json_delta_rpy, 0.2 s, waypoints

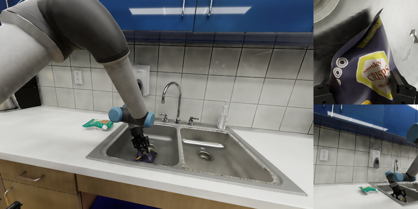R 584 -109 -78, -26 -42 -87, -46 -74 49, 54. Camera 33 -238 350, 97 12 -23, 14 -99 6

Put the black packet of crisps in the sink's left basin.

{"arm": {"position": {"x": -2.7, "y": 1.1, "z": -3.9}, "rotation": {"roll": 0.0, "pitch": 0.4, "yaw": 0.1}}}
